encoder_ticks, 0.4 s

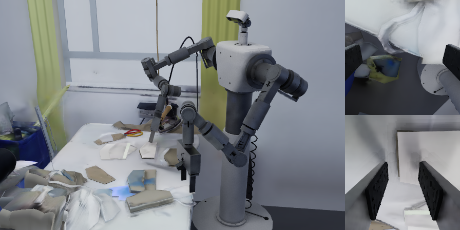R joints -24 79 -1 -101 -128 -95 113, 462 -192 34, 24 -10 -97, 38 93 0, 32. L joints -119 -88 106 -107 -13 135 -20, 479 422 87, -1 1 -100, -3 -100 -1, 94. Camera 978 1620 872, -32 -88 -34, -94 34 0
1771,2950,2033,901,588,972,3332,32,692,1046,3250,829,1905,3581,1819,94

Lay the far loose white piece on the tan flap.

1789,2948,2044,887,610,958,3335,60,696,1046,3250,826,1906,3581,1819,94
